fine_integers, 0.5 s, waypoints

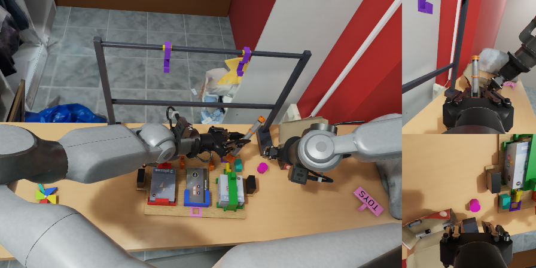R 421 -184 69, 43 -9 -90, 30 95 5, 50. L 440 -74 163, 17 -95 -26, -95 -23 21, 21. Camera 15 232 873, 53 -20 -83, -16 -98 14
42098,-18355,6943,4293,26523,-243,4968,43959,-7446,16349,16424,-10933,10516,2074

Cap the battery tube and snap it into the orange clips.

39553,-16122,5133,4849,27211,-958,4954,43934,-7455,16354,16418,-10938,10513,822
